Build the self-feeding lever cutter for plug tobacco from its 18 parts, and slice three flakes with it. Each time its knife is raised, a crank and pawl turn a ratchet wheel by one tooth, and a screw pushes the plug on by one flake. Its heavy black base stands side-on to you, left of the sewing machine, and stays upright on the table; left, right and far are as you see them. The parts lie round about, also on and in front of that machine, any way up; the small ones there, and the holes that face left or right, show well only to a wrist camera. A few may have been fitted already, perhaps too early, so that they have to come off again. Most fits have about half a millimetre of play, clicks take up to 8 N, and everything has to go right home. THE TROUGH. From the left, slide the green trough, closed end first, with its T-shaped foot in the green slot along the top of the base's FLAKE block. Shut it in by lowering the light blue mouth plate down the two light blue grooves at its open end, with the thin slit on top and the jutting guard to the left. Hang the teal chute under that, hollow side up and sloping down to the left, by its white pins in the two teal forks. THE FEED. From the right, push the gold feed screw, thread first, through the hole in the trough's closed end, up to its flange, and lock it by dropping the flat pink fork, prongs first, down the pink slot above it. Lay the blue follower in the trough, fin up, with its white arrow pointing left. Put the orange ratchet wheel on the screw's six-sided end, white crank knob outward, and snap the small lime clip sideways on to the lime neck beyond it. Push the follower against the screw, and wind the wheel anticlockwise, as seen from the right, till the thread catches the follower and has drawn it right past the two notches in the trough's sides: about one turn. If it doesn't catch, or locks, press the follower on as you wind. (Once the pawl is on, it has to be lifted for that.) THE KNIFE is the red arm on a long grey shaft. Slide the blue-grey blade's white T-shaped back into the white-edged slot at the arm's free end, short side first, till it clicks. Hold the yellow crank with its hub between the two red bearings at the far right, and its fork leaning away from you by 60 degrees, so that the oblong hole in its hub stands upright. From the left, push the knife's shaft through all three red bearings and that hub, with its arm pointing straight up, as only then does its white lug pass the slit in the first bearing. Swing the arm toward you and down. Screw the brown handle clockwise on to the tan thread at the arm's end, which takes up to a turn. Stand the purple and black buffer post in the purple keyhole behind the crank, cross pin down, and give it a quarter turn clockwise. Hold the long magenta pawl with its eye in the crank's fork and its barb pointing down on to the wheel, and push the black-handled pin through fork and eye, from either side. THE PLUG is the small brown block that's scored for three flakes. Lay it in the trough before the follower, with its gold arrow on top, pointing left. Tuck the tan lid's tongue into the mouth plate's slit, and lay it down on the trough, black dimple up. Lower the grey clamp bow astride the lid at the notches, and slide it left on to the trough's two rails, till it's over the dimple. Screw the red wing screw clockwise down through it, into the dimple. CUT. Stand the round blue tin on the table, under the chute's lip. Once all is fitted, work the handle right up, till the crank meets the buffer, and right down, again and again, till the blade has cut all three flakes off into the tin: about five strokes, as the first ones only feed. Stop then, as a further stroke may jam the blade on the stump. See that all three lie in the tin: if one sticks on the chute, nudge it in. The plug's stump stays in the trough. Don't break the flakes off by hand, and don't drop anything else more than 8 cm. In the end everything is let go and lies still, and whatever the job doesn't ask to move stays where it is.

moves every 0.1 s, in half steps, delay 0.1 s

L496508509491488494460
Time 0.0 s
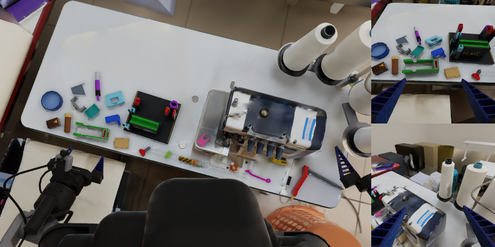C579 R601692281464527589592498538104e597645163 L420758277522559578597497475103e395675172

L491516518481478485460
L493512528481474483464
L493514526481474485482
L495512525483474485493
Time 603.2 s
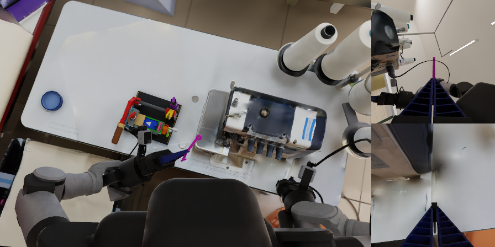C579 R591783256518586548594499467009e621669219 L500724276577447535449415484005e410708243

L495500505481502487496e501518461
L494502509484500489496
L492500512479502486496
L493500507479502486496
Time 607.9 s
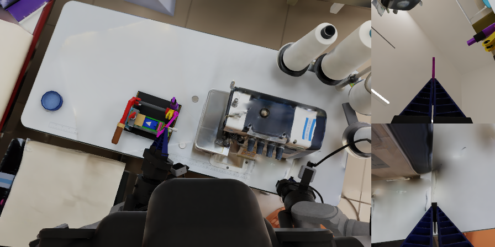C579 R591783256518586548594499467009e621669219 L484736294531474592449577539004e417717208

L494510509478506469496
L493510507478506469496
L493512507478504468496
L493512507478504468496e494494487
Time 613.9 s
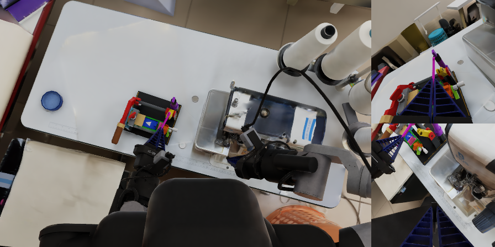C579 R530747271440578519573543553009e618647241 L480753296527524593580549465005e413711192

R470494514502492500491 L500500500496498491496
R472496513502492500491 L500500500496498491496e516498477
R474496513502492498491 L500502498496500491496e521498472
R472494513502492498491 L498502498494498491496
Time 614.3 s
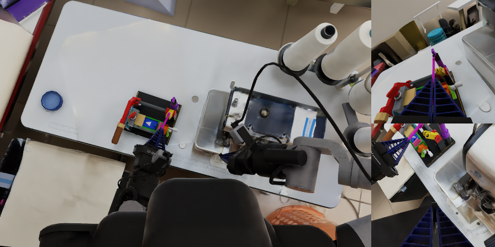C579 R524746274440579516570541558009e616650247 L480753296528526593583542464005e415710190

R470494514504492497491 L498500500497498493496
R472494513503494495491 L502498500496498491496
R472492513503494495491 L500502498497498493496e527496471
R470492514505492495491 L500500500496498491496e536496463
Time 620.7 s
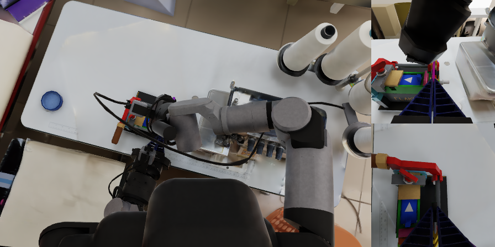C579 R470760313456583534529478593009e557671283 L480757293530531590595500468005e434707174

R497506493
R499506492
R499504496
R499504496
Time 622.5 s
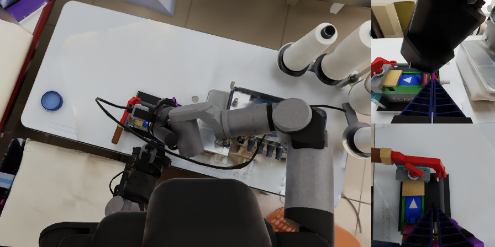C579 R471761310456583534530478593009e558672283 L480759294530532590595500468005e433708175

L501506504
L501504504
L500504502
L500504502e512502498
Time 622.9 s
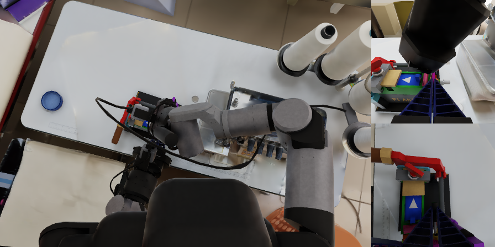C579 R471761310456583534530478593009e558672283 L480759294530531590595500468005e434709176

L500506502
L500506500
L500508500
L500506502
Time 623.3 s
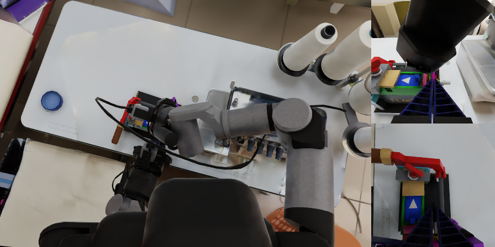C579 R471761311456583534530478593009e558672283 L481760295530531590595500468005e436709176

L500506502
L501504504
hold
hold
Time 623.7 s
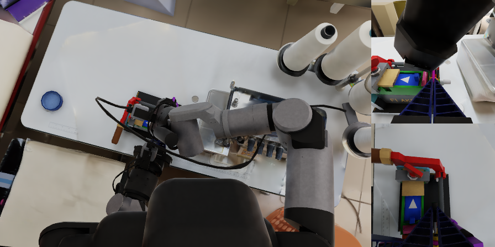C579 R471761311456583534530478593009e558672283 L481761295530532590595500468005e436709176

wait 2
R504500501 L500502498
R506500501 L498504498
R506500497 L498504498
R505500495
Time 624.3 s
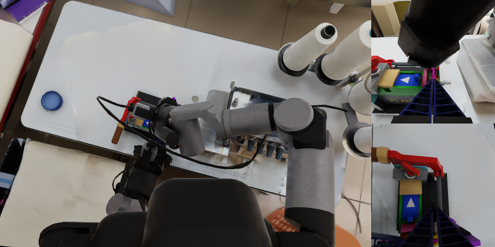C579 R472761311456583535530477593009e559672283 L480761295530531590595500468005e436709176

R507500495
R507502495
R507502495
R507502495
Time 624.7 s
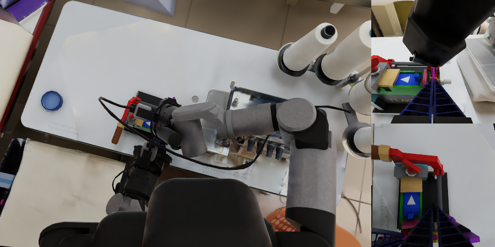C579 R473760311456583535530478593009e560672283 L481761295530531590595500468005e437709176

R505504495
R507504495
R509504496
R507504497
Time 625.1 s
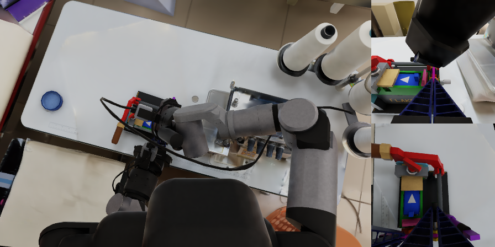C579 R474760310456583535530478593009e561672283 L481761295530531590595500468005e437709176

R507504497
R509504494
R509504494
R507502497
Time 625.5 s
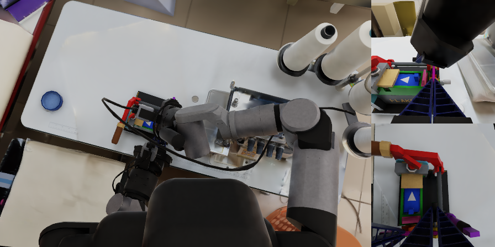C579 R475761310456583535531478593009e562672283 L481761295530531590595500468004e437709176

R507502497
R507502497
R507502495
R507502495
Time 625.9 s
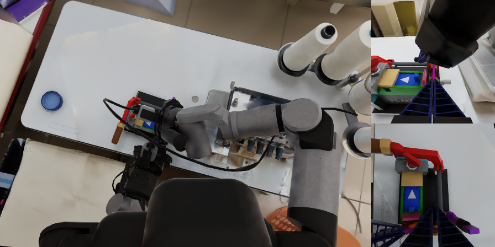C579 R476760310456583535530478593009e563672282 L481761295530531590595500468004e437709176

R507504495
R506504497
R506504497
R504504497
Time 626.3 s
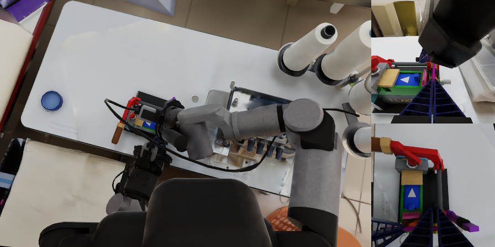C579 R476761309456583535530478593009e564672282 L481761295530531590595500468004e437709176

R504504497
R504502497
R504502497
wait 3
R502502498500500500514 L500500500500500500514
R502502498500500500513 L500500500500500500513
R500502500500500500510 L502498500500502500510
R496498501 L506494501
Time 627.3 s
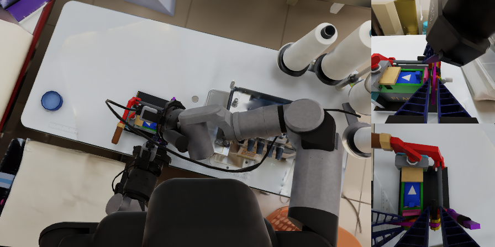C579 R477761309456583534530478593021e564672282 L480763295530533590595501468015e436709176

R496498501 L507492503
R496498501 L507494503
L504496501
L498494490
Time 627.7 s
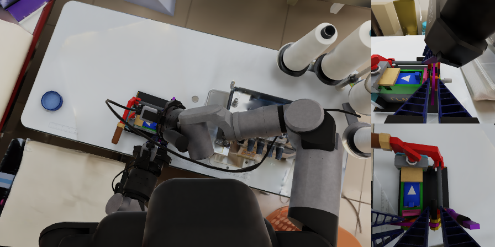C579 R477761309456583535530478593021e564672282 L480762295530532590595500468016e436709176

L494490479
L494494481
R503490495 L495496485
R508480490 L495494487e509488484
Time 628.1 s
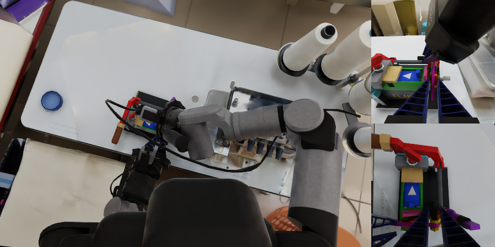C579 R477761308456583534530478593021e565671282 L480760292530532590595500468016e436707173

R514474489 L495496485
R514474489 L493494485
R515486483500498502500 L488496492503502504540
R514494479501496504500 L484496499503506507540
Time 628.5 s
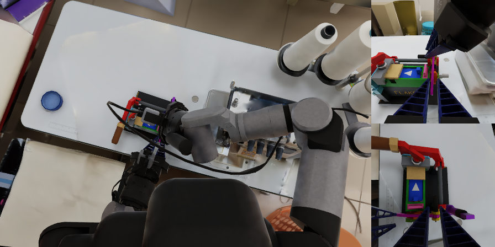C579 R479756306455582535530477593021e568670282 L478759290531531590595501467029e435705171

R517500472501496506500 L480498504504508509540
R517502470499496506500 L481496506506508509537
R518504468499496504500 L483496505506508509525
R517502472501496506500 L483496505504510509511
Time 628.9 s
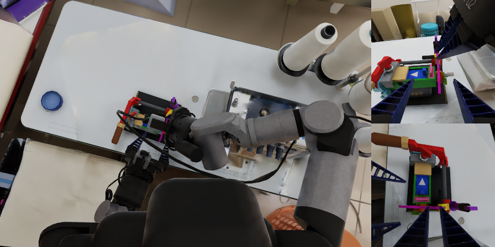C579 R482755301450580534528478593021e574671280 L475759290534531589592508462083e430705172

R516504477 L487496505503508507500
R516506475499498504500 L487496505503506506500
R515504473499496504500 L488496502503506506500
R519506470499496504500 L485496505503506507500
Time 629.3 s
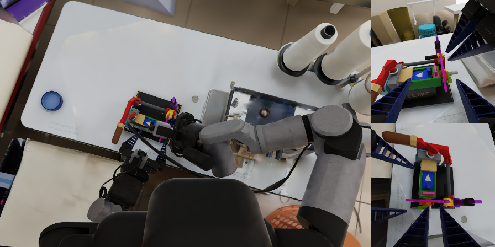C579 R485755297446578533527478594021e580672277 L472758291537531588590513458084e424705174

R517502472499496506500 L487496506503506507500
R517504468499496506500 L487496506503506507500
R517504470499496506500 L485496505503506507500
R517506468499496504500 L485496505505506507500
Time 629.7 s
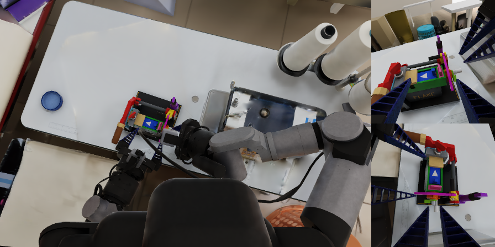C579 R487755292441575532524479595021e586674274 L469758292539531587587518454084e419704176

R519506470499496504500 L487496505505506507500
R517504468499496506500 L484500503503506507500
R519504470501496506500 L485500505503508507500
R517504470499496506500 L487498505503508507500
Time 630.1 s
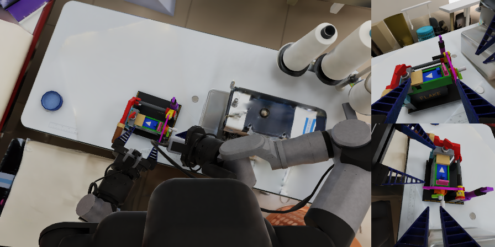C579 R490755287437571531523479595021e592676269 L467757292542530586584524451084e415703177

R517506470499496504500 L487498505503506507500
R517506470501496504500 L487498505503506507500
R518504468499496506500 L485498505504506509500
R518504468499496506500 L485498505504506509500
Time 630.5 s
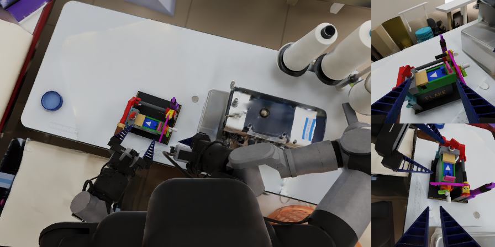C579 R493756281433568529521479596021e597677264 L464757293543530585580529448084e411702179

R517504470499496504500 L487498505503506507500
R510504480 L481498508504510511500
R507504493 L473500509505512515500
R504502497 L472500511505514517500
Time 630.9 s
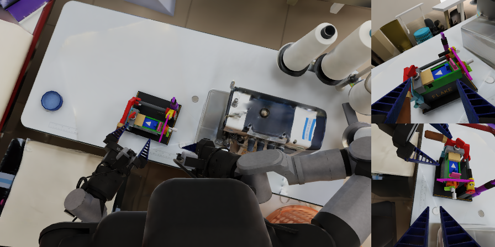C579 R495756278431567528519480596021e600677261 L460756295546532583575537444084e406700182

R504502497 L475500509505512515500
L475504509505512515500
L473508509503514516500
L471510509503514518500
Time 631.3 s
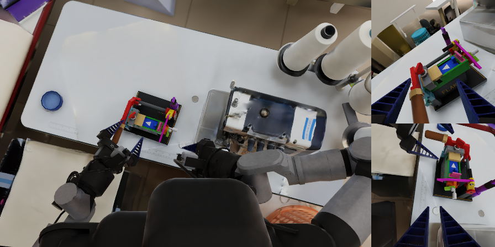C579 R495756278431567528519480596021e601677261 L456757296550534580566545440084e400698186

L475508509505512515500e483492515
L477512506503512514500e484492515
L473516507501512516500
L473516507501512518500
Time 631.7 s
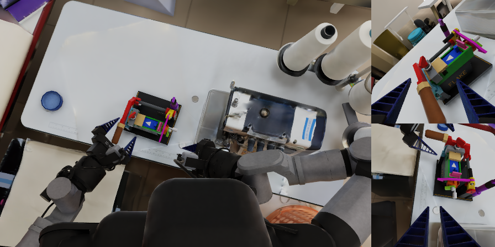C579 R495756277431567528519480596021e601677261 L450759298553539575554553435084e394695191

L476516504501512516500
L478516504501514514500
L476518504501514516500
L475518507501514516500
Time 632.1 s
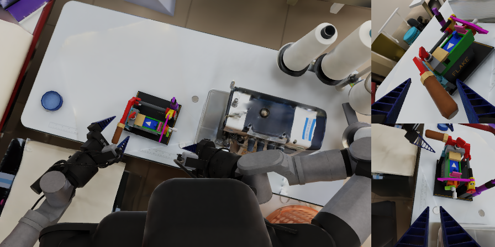C579 R495756277431567528519480596021e601677261 L446762299555543571543558431084e390693196

L474518505501514516500
L473514507501512516500
L475512509499512514500
L475512509499514514500
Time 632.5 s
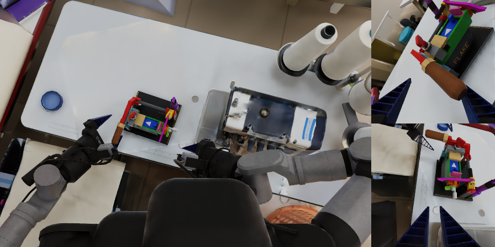C579 R495756277431567528519480596021e601677261 L441765300556549567530563428084e387690201

L473512509501514516500
L483508505500508510500
L483508505500508510500
L479510506500512512500
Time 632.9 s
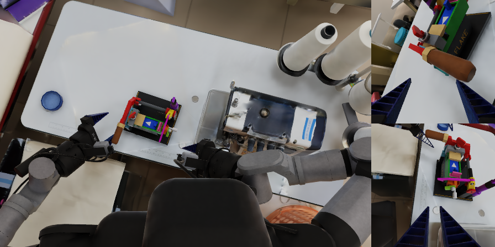C579 R495756277431567528519480596021e601677261 L436767301557555562518565426084e384687207

L472510511499514516500
L472510511499514516500
L483506507500508510500
L483506505500508510500
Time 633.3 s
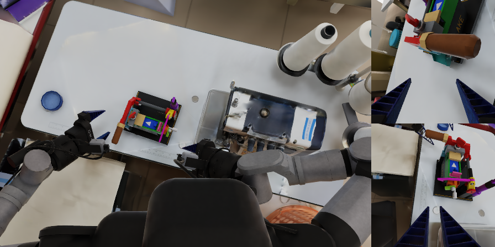C579 R495756277431567528519480596021e601677261 L432769304556560557506566425084e382684212

L477508506498510513500
L470508512499512516500
L471510509499514516500
L483506505499508508500
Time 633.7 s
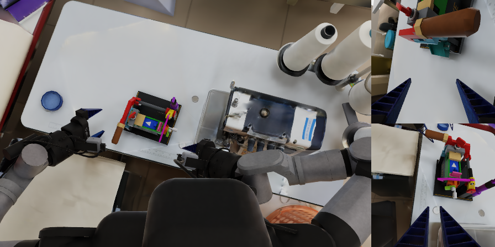C579 R495756277431567528519480596021e601677261 L427770305555566552493565425084e380682216

L481504508500508510500
L477506508500512512500
L470506512501512516500
L469510510499512516500
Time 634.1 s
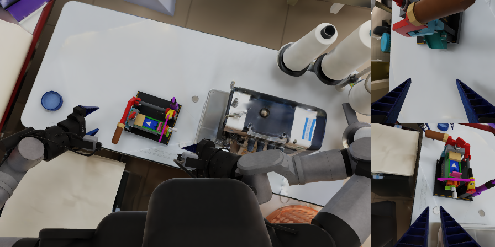C579 R495756277431567528519480596021e601677261 L423771307553570548482564426084e380680220

L472508511499512516500
L472506511499512516500
L471506509499514516500
L469506510499514514500
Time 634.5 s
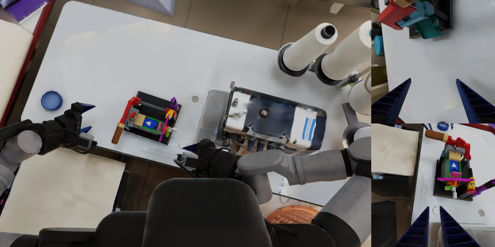C579 R495756277431567528519480596021e601677261 L417773309549576543468561427084e380678224

L469508510499512514500
L470508512499512516500
L469506510499512516500
L469504510499512516500
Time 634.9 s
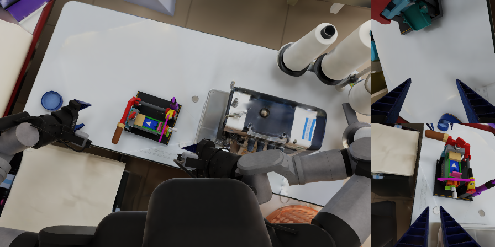C579 R495756277431567528519480596021e601677261 L412774311544581538456556430084e380678229

L469506510499512516500
L472506511499512516500
L469506510499512516500
L471506509499514514500
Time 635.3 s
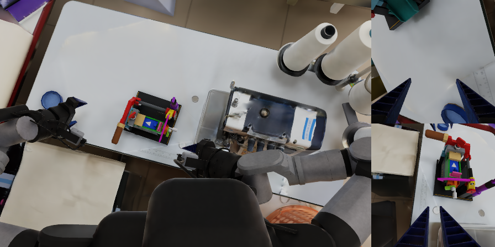C579 R495756277431567528519480596021e601677261 L406776313537586534443550435084e380677232

L469506510499514514500
L470506512499512516500
L471504509499512516500
L473504509499512514500
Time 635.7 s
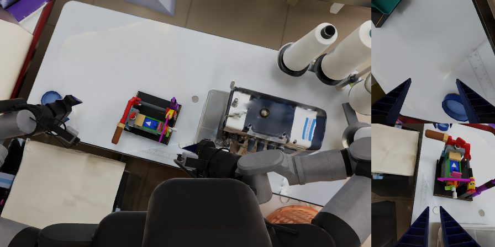C579 R495756277431567528519480596021e601677261 L400777315531590530432543440084e381677236

L471506509499512514500
L471506509499512516500
L471504509499512516500
L471504509499512514500
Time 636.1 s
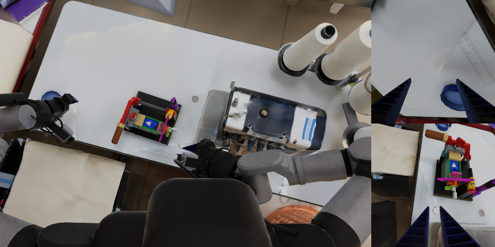C579 R495756277431567528519480596021e601677261 L395778317523594527423534446084e383677239

L471506509499512514500
L471506509499512516500
L472504511499512516500
L471504509499512514500
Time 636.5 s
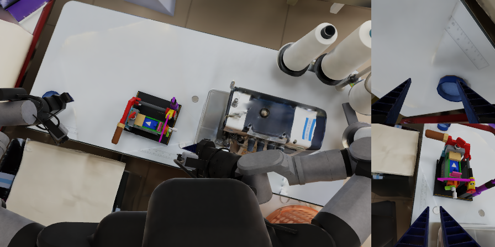C579 R495756277431567528519480596021e601677261 L389779319515596525415525454084e384677242

L483502505499506508500
L484502503498506509500
L481502506498508511500
L479502508500508510500
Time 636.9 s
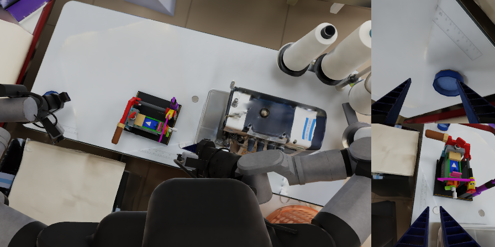C579 R495756277431567528519480596021e601677261 L385779320509597523411519458084e385677245

L479504506498508511500
L483504505498508511500
L485500505499506508500
L486502503499504506500
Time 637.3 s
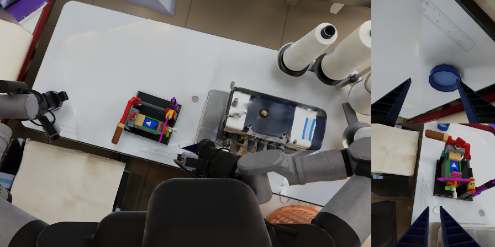C579 R495756277431567528519480596021e601677261 L382780321504597522408512463084e387678247

L487502505499504506500
L489502504499506506500
L488500502499506506500
L490502500499504506500
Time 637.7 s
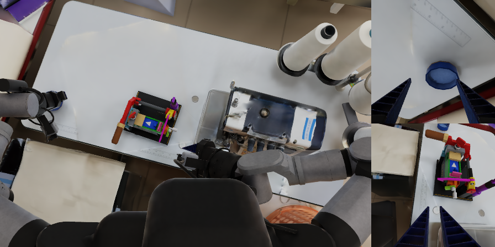C579 R495756277431567528519480596021e601677261 L380780322501598522406509466084e387678248

L490502502
L493502503499502504500
L491500504499504504500
L492500501
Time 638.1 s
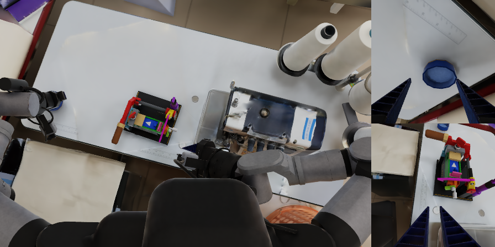C579 R495756277431567528519480596021e601677261 L379781323499598521405506469084e388678249

L492500499501502504500
L492500501
L492500501499504504500
L490502502
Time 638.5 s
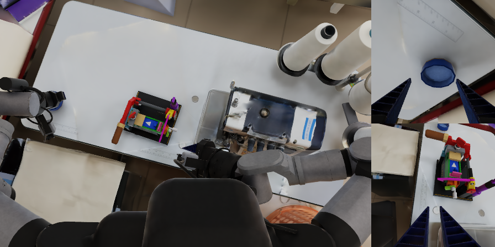C579 R495756277431567528519480596021e601677261 L377781323497598521405503470084e388679249

L494500503499502504500
L492500501
L494500501501504504500
L492500501
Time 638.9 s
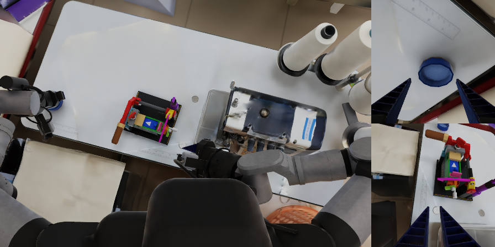C579 R495756277431567528519480596021e601677261 L376781324495598521404501472084e389679250

L494500499
L494500499
hold
hold
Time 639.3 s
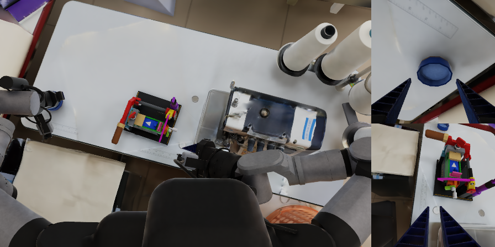C579 R495756277431567528519480596021e601677261 L376781324495598521404501472084e389679250

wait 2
L498514502
L496524503498500502500
L499520504
L497514505
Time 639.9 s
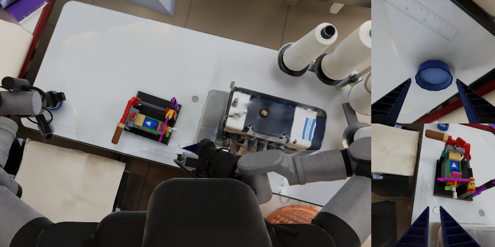C579 R495756277431567528519480596021e601677261 L376784324494598520404500472084e391681251

L497512505
L497512505
L499506504
L499504504
